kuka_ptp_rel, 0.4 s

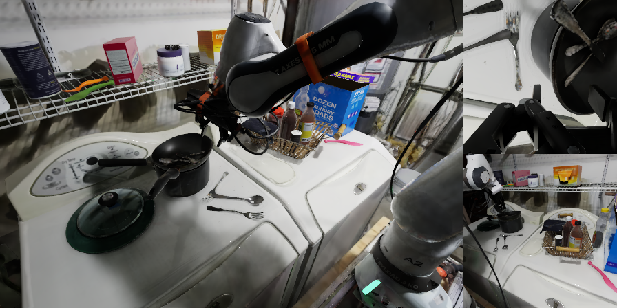R joints -10 -16 34 -137 8 145 83, 505 220 202, 34 8 -94, 83 45 34, 56. Camera 13 526 557, 64 -50 -58, -60 -80 3

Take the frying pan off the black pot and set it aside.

PTP_REL {A1 0.24, A2 0.15, A3 -0.22, A4 0.03, A5 -0.08, A6 -0.14, A7 0.03}
GRIP(55.8)
